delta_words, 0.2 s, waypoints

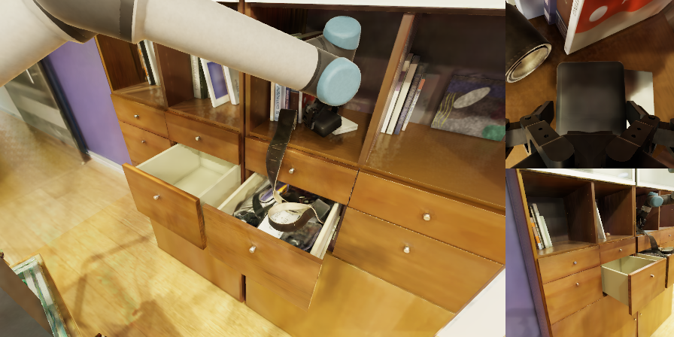R 223 312 721, 11 89 45, 84 -32 43, 85. Camera 708, 1 57 82, 100 -1 0

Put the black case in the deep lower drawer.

R left 2 down 9 away 3 tipnear 1 tipleft 1 open 1
